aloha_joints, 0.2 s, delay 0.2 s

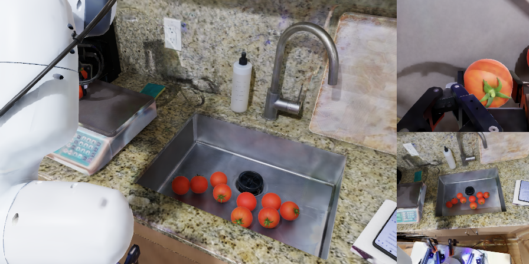R joints 29 36 23 -90 -15 119 19, 454 506 261, -5 -5 -100, -63 78 -1, 54. Camera -92 -307 825, 66 41 -63, 53 -85 0
[0.511, 0.636, 0.402, -1.564, -0.260, 2.082, 0.323, 0.61]

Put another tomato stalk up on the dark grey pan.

[0.514, 0.671, 0.404, -1.516, -0.257, 2.072, 0.315, 0.15]
